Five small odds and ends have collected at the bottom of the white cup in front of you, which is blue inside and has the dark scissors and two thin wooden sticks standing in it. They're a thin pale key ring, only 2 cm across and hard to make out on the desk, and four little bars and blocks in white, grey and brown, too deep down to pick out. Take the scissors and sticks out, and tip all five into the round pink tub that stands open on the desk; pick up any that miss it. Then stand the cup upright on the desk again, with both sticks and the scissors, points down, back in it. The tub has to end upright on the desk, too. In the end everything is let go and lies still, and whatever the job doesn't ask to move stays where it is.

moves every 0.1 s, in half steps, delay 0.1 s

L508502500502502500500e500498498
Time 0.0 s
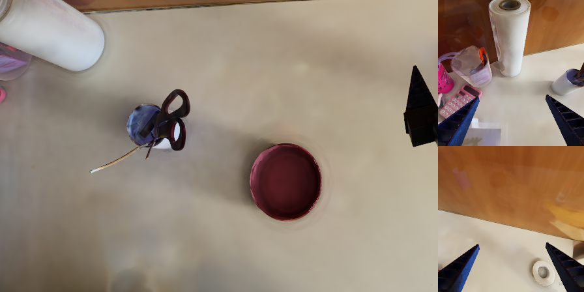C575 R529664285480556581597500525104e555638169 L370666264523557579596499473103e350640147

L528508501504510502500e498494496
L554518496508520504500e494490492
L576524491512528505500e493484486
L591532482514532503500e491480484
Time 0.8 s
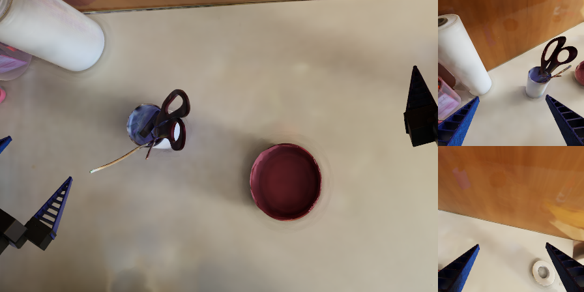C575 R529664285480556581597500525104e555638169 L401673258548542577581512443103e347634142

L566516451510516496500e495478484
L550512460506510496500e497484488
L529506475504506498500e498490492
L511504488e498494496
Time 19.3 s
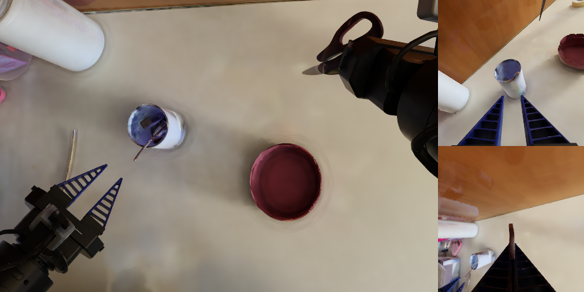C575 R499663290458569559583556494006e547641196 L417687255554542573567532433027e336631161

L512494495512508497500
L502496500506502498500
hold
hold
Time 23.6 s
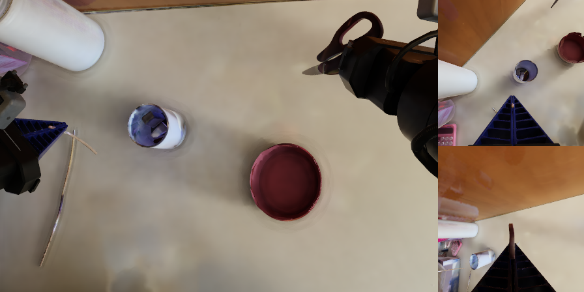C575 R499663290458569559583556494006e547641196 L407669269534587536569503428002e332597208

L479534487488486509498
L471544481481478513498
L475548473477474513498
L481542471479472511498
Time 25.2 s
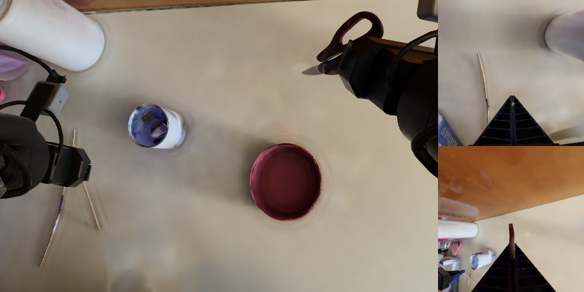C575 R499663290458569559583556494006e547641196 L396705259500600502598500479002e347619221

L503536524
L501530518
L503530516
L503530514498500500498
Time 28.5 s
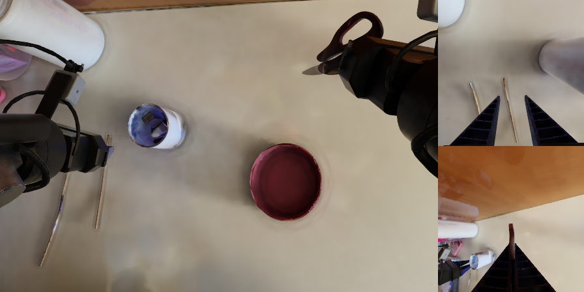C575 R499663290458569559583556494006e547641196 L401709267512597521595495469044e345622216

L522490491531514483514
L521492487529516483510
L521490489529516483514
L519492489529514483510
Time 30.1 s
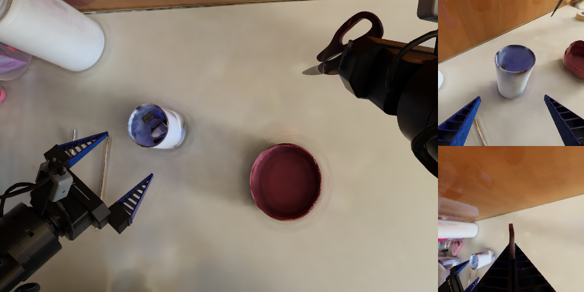C575 R499663290458569559583556494006e547641196 L416702263559547566575499434099e335633176

L504498498510504494500
L500500500506502496500
hold
hold
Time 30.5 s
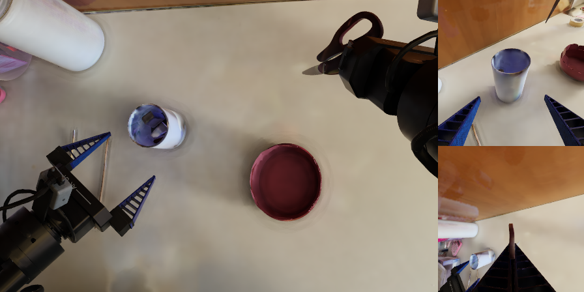C575 R499663290458569559583556494006e547641196 L417702262561542567574500432099e337636172

hold
hold
L508506510
L517512519
L531518531
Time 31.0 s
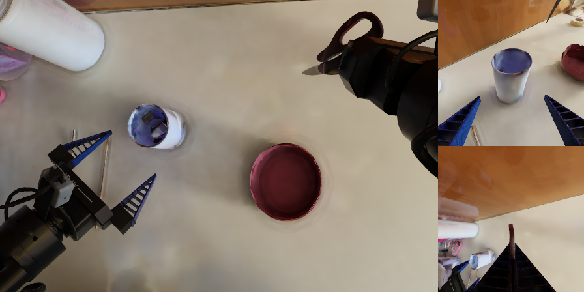C575 R499663290458569559583556494006e547641196 L418703264561542567574500432099e339638175

L536524538
L540526542
L536526540
L523516525
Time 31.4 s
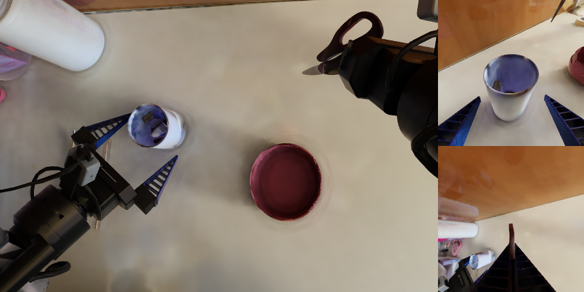C575 R499663290458569559583556494006e547641196 L425707271562542567574500432099e344643181

L515514519
L517516521
L513508515500500500460
L504502504500500500460
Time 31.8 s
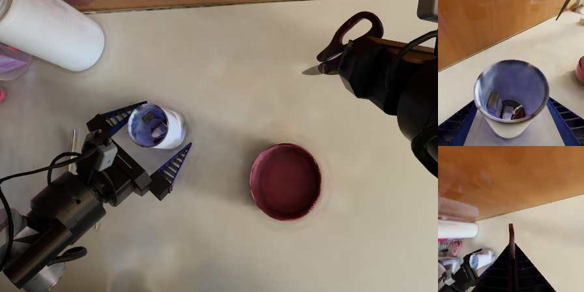C575 R499663290458569559583556494006e547641196 L429710276561542567574500432086e348646185

L500502500498500500460
L500502498498500500460
L500502498500500502460
L498502498500500502460
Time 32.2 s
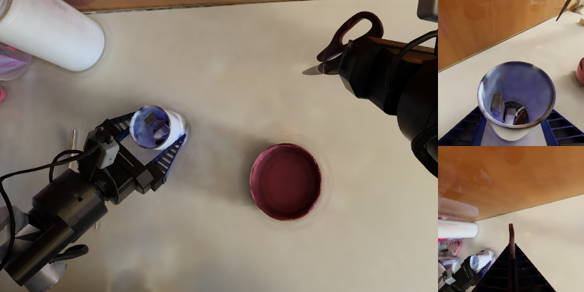C575 R499663290458569559583556494006e547641196 L429710276561542567573500432066e348646186

L500502500500500500460
L500486500
L500472500
L502458500
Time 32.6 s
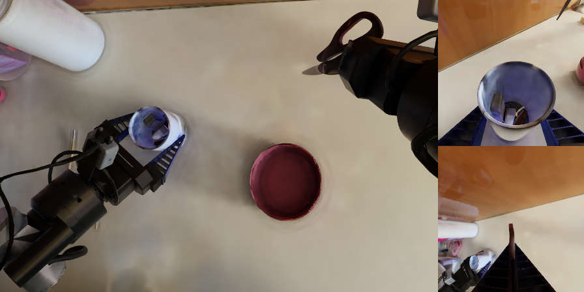C575 R499663290458569559583556494006e547641196 L429709275561543567574500433066e347645186

L506454502
L506470504
L506486502
L504494502
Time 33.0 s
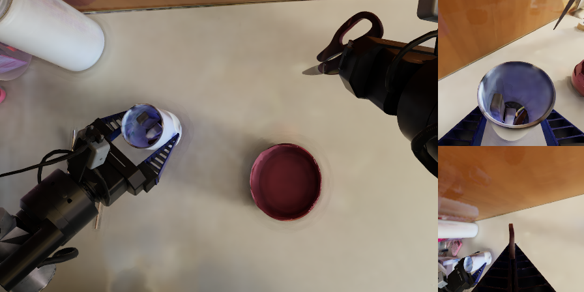C575 R499663290458569559583556494006e547641196 L429704276561543567574500432066e344642187

L504492502
L504492502
L504492502
L502496502
L502496502
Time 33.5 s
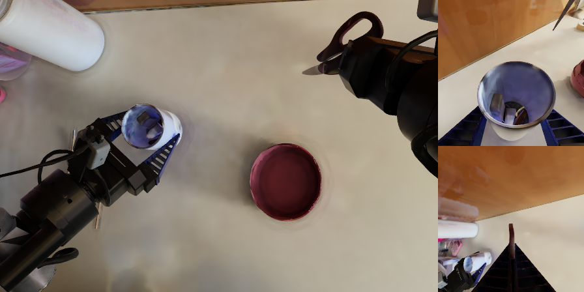C575 R499663290458569559583556494006e547641196 L429703276561542567574500432066e344642187

hold
hold
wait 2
L508496496496500496490
L516492495490502494490
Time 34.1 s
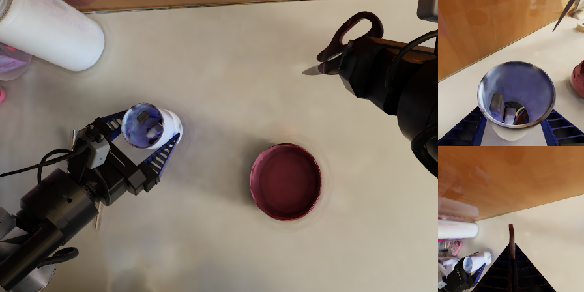C575 R499663290458569559583556494006e547641196 L430703276562542566574499432066e344641189

L535486488483504487490
L549478482479504481490
L559474477475506477490
L557474477473506475490
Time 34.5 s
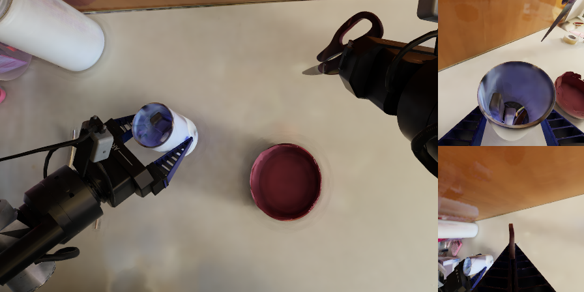C575 R499663290458569559583556494006e547641196 L439699272569543558571478433066e343638195

L559472479475506475490
L561474477473506477490
L559474477473506477490
L559474479475506477490
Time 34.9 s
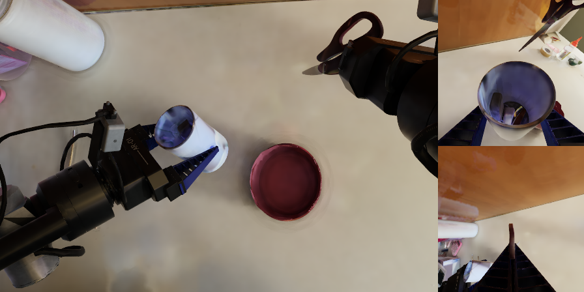C575 R499663290458569559583556494006e547641196 L452692268579540547561452437066e345635204

L555482474473504477490
L557484473471504477490
L552496466469500481490
L550502464469498485490
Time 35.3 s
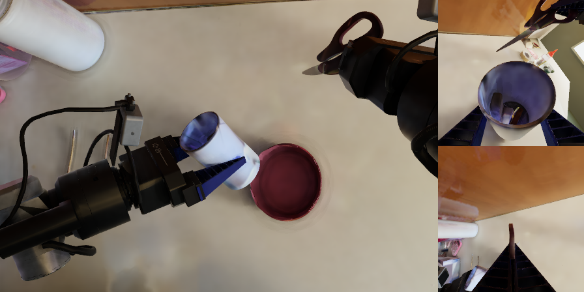C575 R499663290458569559583556494006e547641196 L463689262586535538551430449066e348635210

L548510460465496484490
L546510460467494484490
L544512460467494484490
L546512458465494484490
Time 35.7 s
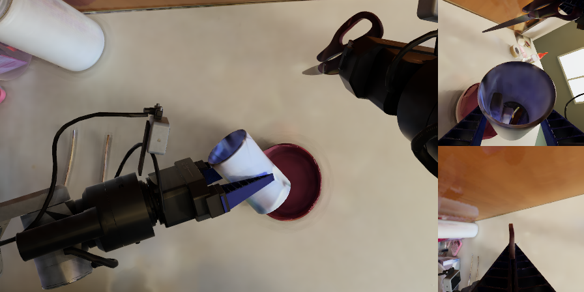C575 R499663290458569559583556494006e547641196 L472690255588534533544416468066e353638211

L546512460465496486490
L546512456465496484490
L544510460467494484490
L546512458465494484490
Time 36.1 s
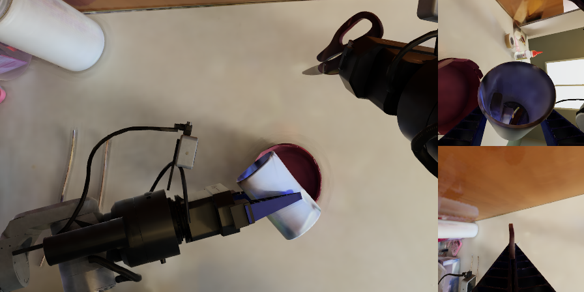C575 R499663290458569559583556494006e547641196 L482692246591531527533406495066e359644210

L542512462465494484490
L540510466467494486490
L525506479467494486490
L514502491465492484490
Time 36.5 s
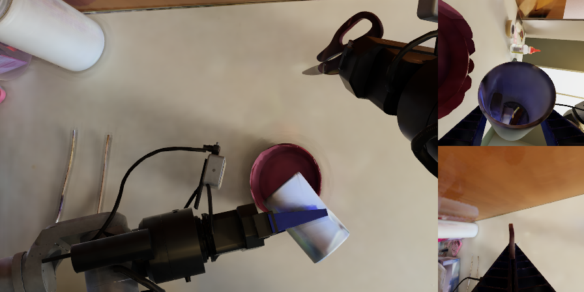C575 R499663290458569559583556494006e547641196 L490693239593527524522405522066e364647209

L504502506467492486490
L500498510467492486490
L495496516469492487490
L491500516468492489490
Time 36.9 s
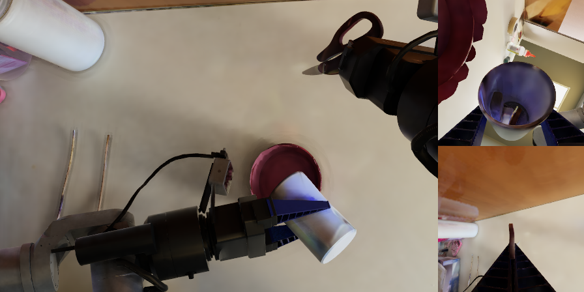C575 R499663290458569559583556494006e547641196 L490692241594523524510412547066e366645215

L491498516468492489490
L489496518469492487490e508474534
L489496518468494489490e509474532
L489500516474496493490
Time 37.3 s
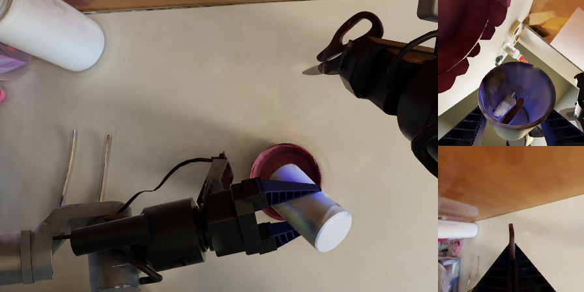C575 R499663290458569559583556494006e547641196 L489691245595520524498426567066e367641220

L491500512482496493490
L492500510484496495490
L492502510484496495490
L494498508484496493490
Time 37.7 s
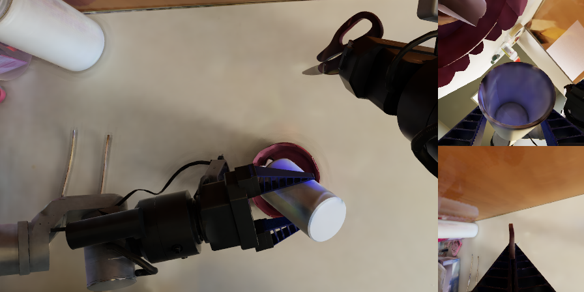C575 R499663290458569559583556494006e547641196 L487690247595518524493436577066e368638223

L494500508486498495490
L496500508488498495490
L494500508490498498490
L496502502494498500490
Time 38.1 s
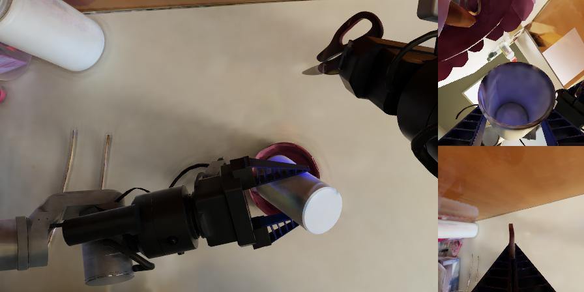C575 R499663290458569559583556494006e547641196 L486690248595517524489444582066e368637224

hold
hold
hold
hold
